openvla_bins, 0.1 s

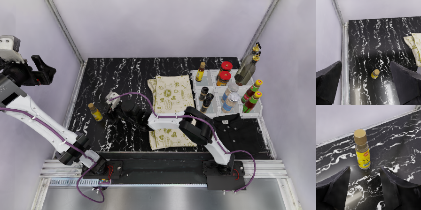R -260 25 911, -89 -29 36, 44 -77 47, 54. L -420 -130 638, 10 -66 74, 100 7 -7, 86. Camera 951, -1 -51 -86

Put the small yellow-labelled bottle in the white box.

125 128 131 128 127 128 156 128 128 128 128 128 128 255
